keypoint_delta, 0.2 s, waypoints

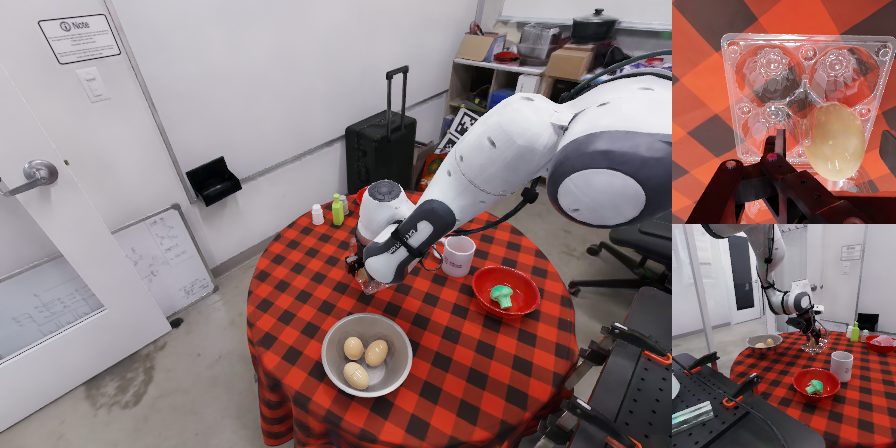R 38 713 668, -11 96 25, -92 0 -40, 70. Camera 760, -4 63 78, 100 7 0

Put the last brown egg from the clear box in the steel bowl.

R495502502502500501501500503
